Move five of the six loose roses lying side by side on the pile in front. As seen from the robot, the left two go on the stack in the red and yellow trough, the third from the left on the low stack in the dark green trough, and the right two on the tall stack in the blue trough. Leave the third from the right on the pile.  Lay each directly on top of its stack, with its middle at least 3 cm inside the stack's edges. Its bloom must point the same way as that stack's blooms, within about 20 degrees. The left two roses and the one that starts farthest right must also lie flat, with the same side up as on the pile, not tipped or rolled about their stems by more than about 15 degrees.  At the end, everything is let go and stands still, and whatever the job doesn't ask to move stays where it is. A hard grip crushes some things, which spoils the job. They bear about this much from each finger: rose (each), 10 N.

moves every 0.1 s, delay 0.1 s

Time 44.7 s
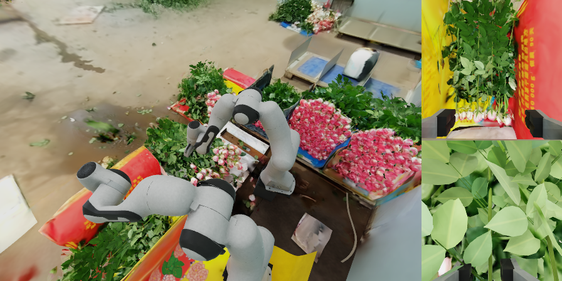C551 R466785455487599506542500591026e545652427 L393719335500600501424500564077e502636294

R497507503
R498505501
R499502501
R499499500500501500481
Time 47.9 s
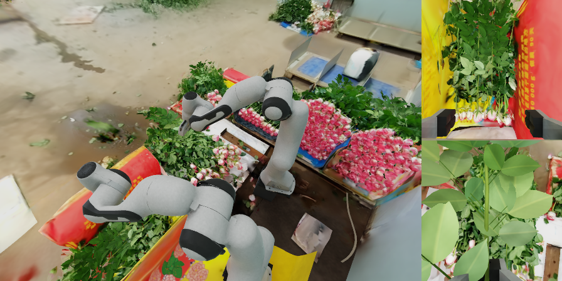C551 R465730456487599507542500591004e572630414 L393719335500600500424500564077e502636294

R502499498
R501498499
R501498499
R501498500
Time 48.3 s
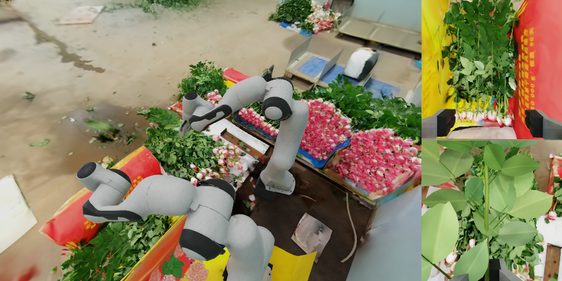C551 R465730456487599506542500591004e572630414 L393719335500600500424500564077e502636294

hold
hold
hold
hold
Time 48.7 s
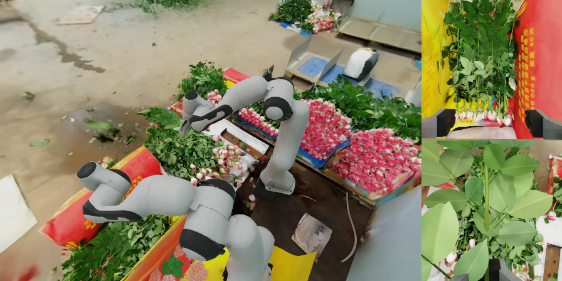C551 R466729456487599506542500591004e573629414 L393719335500600500424500564077e502636294

hold
R508500509500503500500
R517499517500506500500
R534497532500511500500
R548495543500516500500
R561493553500520500500
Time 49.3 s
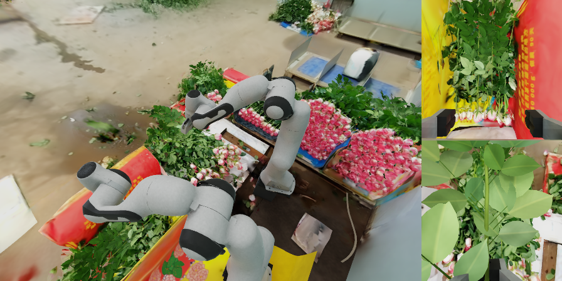C551 R473729463488599507549500587004e576628414 L393719335500600500424500564077e502636294

R569492557500523501500
R572491559500524501500
R572491558501525501500
R571491557501525501500
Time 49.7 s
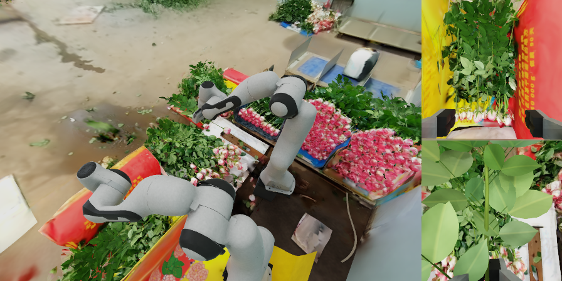C551 R494727483490599509566500575004e584626414 L393719335500600500424500564077e502636294

R570492557501525501500
R569493558501525500500
R569493559501525500500
R568493560501525499500
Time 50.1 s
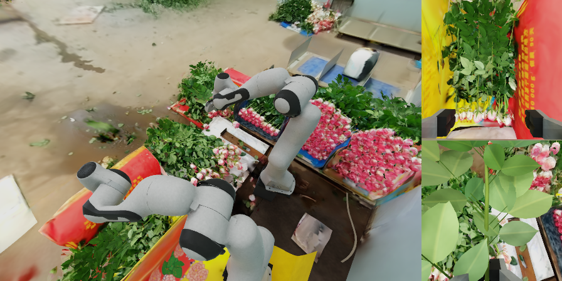C551 R516725502491599512582501557004e590625414 L393719335500600500424500564077e502636294

R568493560501525499500
R568492561500525498500
R567491564500525498500
R567492566500525498500
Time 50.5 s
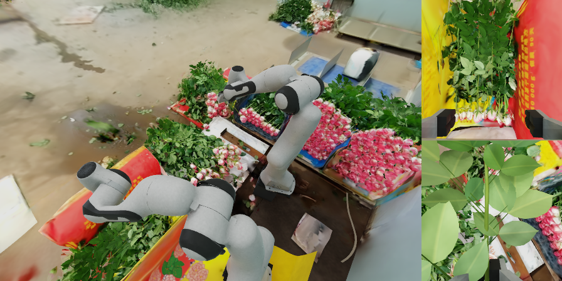C551 R539723519493599513594502535004e594625417 L393719335500600500424500564077e502636294

R567495568500525498500
R567498568500525497500
R567500568499525497500
R568501567499525497500
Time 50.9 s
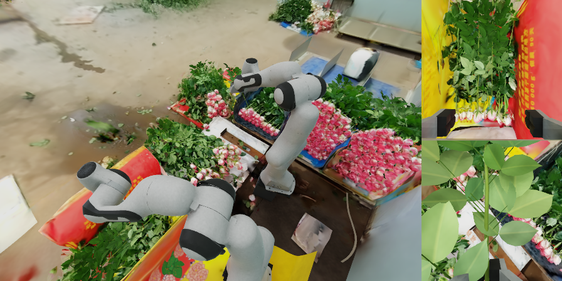C551 R562720535496599515599502512004e595627422 L393719335500600500424500564077e502636294

R569501567499525498500
R570502566499525498500
R572502565499524498500
R573503564499524497500
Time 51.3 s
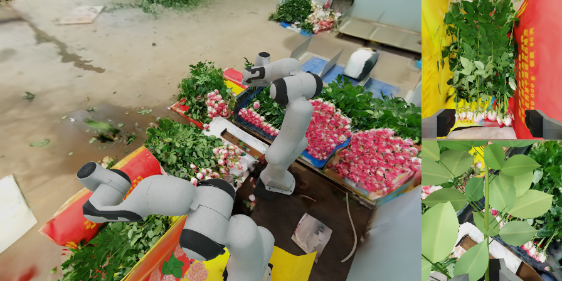C551 R585719551499599515599503489005e594630431 L393719335500600500424500564077e502636294

R574504563499524497500
R575504562499523497500
R576505561498523497500
R576508560498523497500
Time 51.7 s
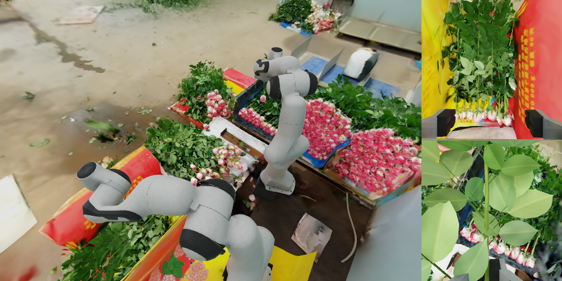C551 R610719564502599515594503467005e594636443 L393719335500600500424500564077e502636294

R576511560498523496500
R571525557498521496500
R566539555498520496500
R550559547498516496500
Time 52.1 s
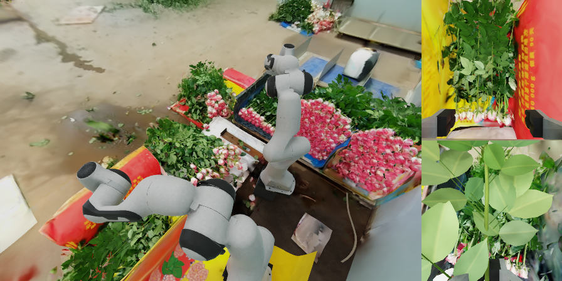C551 R633722576505599514585503448005e597646456 L393719335500600500424500564077e502636294

R536574540499512496500
R518582532499507497500
R506583527500505497500
R501579522501503497500
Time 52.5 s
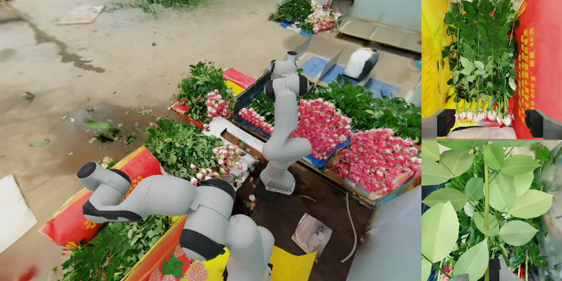C551 R642743581506599510580501441005e600659468 L393719335500600500424500564077e502636294

R499575519502502497500
R500570517503502497500
R500568516503502497500
R501565516503501497500
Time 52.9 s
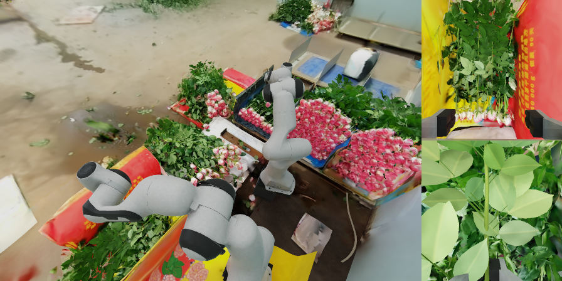C551 R642764582506599509580500440005e601669474 L393719335500600500424500564077e502636294

R501563516503501497500
R501558516503501498500
R501554515503501498500
R501545515503500498500
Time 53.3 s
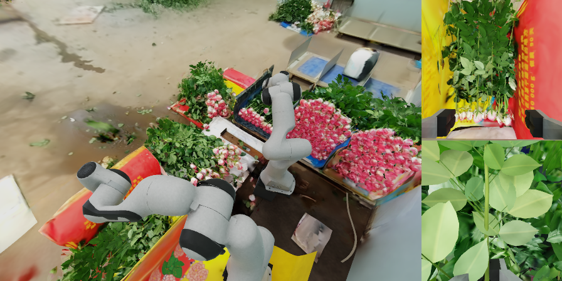C551 R642780582507599509579500439005e602677478 L393719335500600500424500564077e502636294

R500538515503500498500
R500526515503500498500
R499517514503500498500
R499511514503500498500
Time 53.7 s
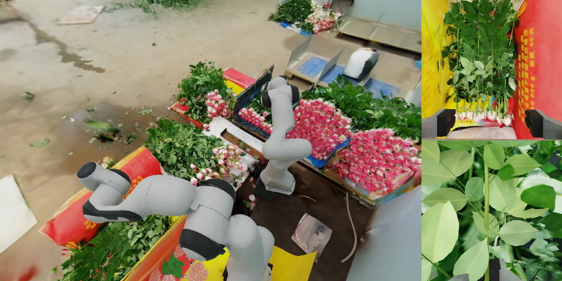C551 R642787583507599509579500439005e602683479 L393719335500600500424500564077e502636294

R499508513503500498500
R499508512502500498500
R499509511
R499509509
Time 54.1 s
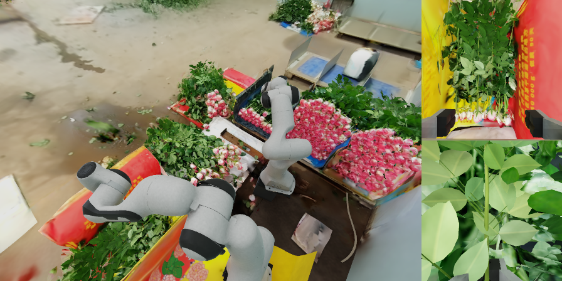C551 R642787584507599510580500440005e603684480 L393719335500600500424500564077e502636294

R500508507
R501505504
R501501502
R501498500
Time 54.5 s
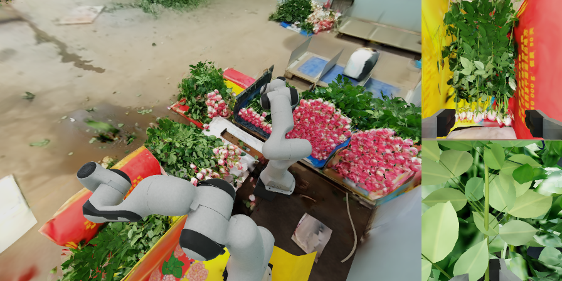C551 R642790586509599511579500439005e603687481 L393719335500600500424500564077e502636294

R501496499
R500497498
R500498497
R500498497
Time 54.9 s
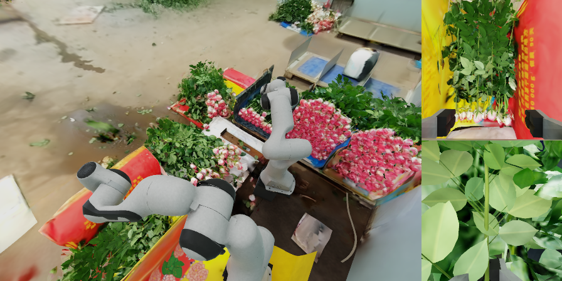C551 R642790587509599512579500439005e603688481 L393719335500600500424500564077e502636294

R500498497
R499498497
R499498497
R499498497
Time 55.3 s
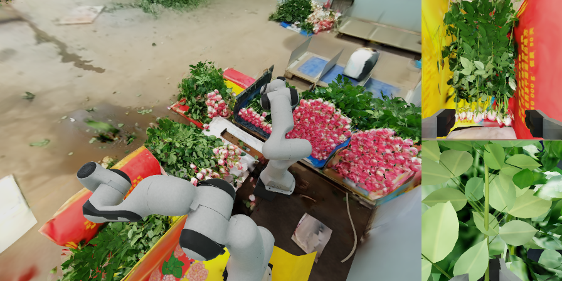C551 R642790587509599512580500439005e603688481 L393719335500600500424500564077e502636294

R499498497500500500523
R499498497500501500523
R499498497500501500513
R499499497
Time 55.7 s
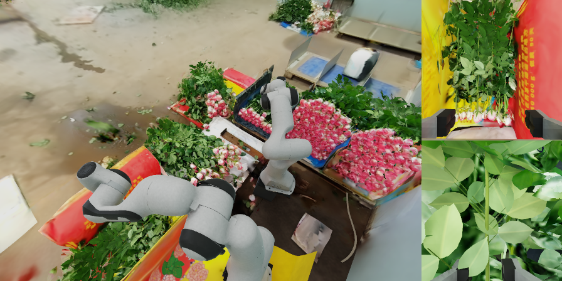C551 R643790587509599512579500439028e603688481 L393719335500600500424500564077e502636294

R499500498
R498500498
R498488499
R499476500
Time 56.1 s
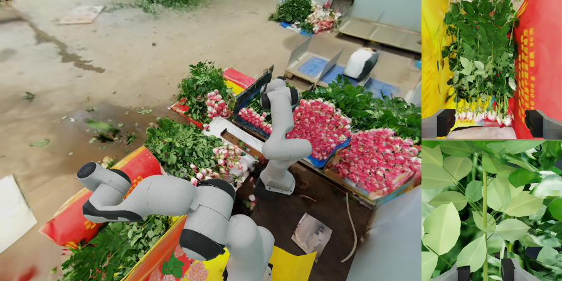C551 R642789586509599511579500439027e603686480 L393719335500600500424500564077e502636294

R500454501
R501435499
R501422497
R500414494
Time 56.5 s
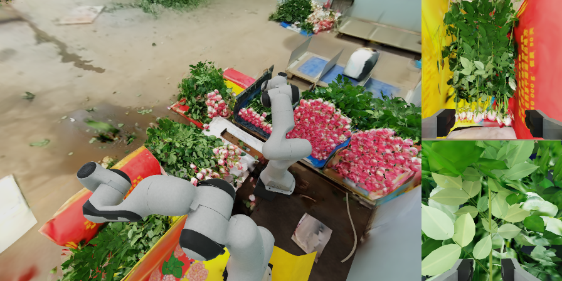C551 R642774588510598514579501439027e602678478 L393719335500600500424500564077e502636294

R499413492497500502500
R499414491497500502500
R496417487495500503517
R493419485493500504517
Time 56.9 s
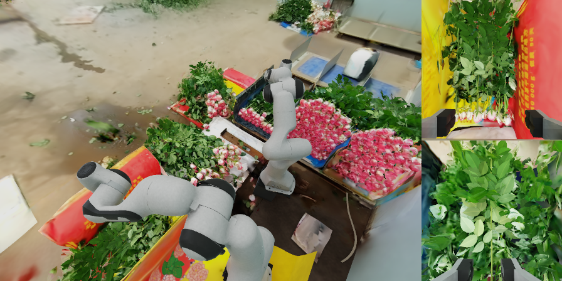C551 R642747587509599513579501439035e601665472 L393719335500600500424500564077e502636294

R489424481490500506526
R486428480489500507516
R488443485490500506527
R491456490492500504516
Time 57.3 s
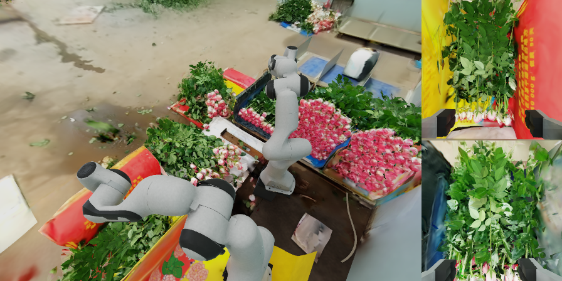C551 R638725581502600505579501439068e602656466 L393719335500600500424500564077e502636294

R496476496494500502510
R500491501496500501500
R502499503
R503501504
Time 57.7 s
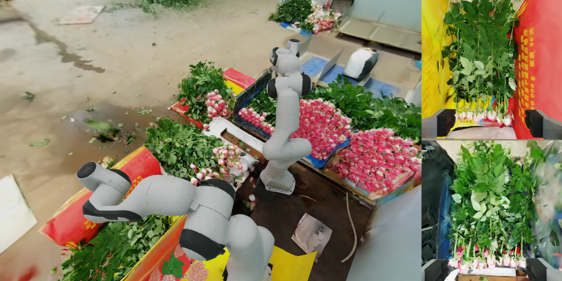C551 R637719579500600501579501439078e602653464 L393719335500600500424500564077e502636294

R503501505
R503500505
R503500507
R502498508
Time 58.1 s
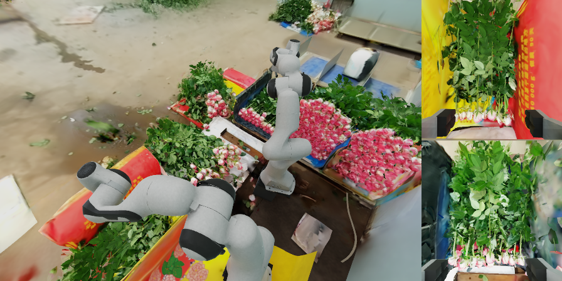C551 R637720578499600499579500439078e602654465 L393719335500600500424500564077e502636294

R500497508
R499497506
R499497504
R499498501
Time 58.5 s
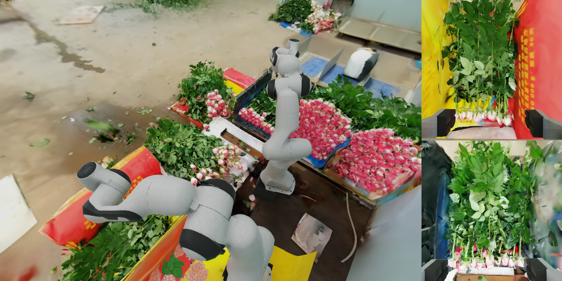C551 R638719580500600499579499439078e603656466 L393719335500600500424500564077e502636294

hold
hold
hold
hold
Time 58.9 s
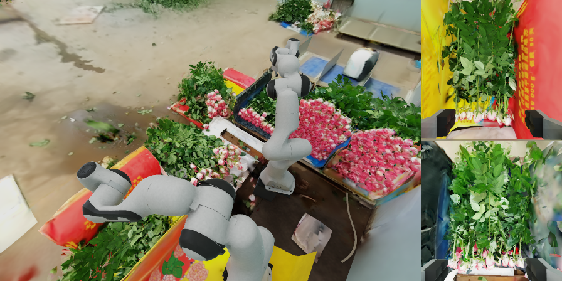C551 R638719580500600500579500439078e603656466 L393719335500600500424500564077e502636294

hold
hold
hold
hold
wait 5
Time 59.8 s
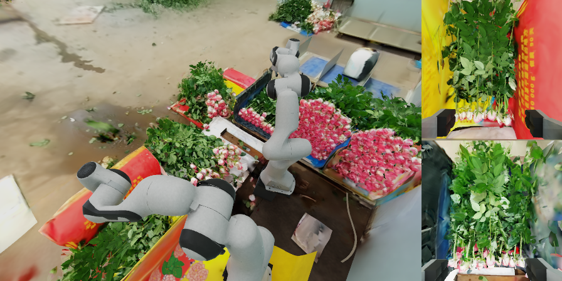C551 R638719580500600500579500439078e603656466 L393719335500600500424500564077e502636294

hold
hold
hold
hold
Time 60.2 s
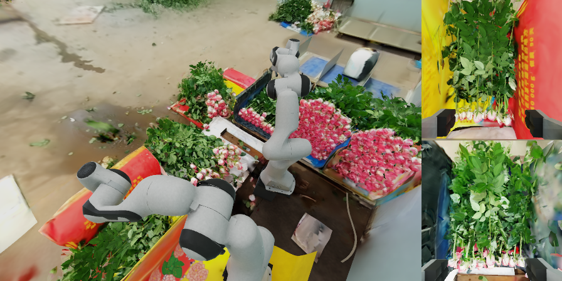C551 R638720580500600499579500439078e603656466 L393719335500600500424500564077e502636294

done
